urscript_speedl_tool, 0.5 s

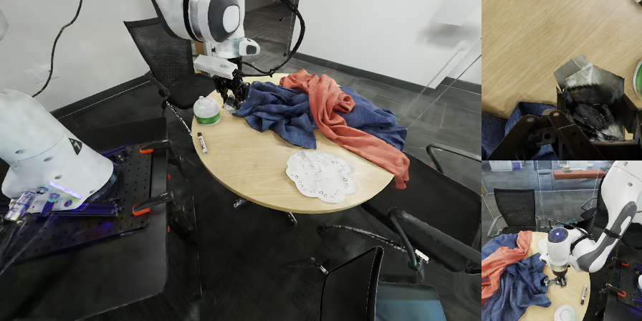R -37 369 566, -1 100 -3, -83 1 56, 55. Camera 507, -1 78 62, 100 1 0

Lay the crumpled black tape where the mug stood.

speedl(in_tool([0.118, -0.115, 0.172, 0.01, 0.00, -0.43]), a=5)
rq_move(213)
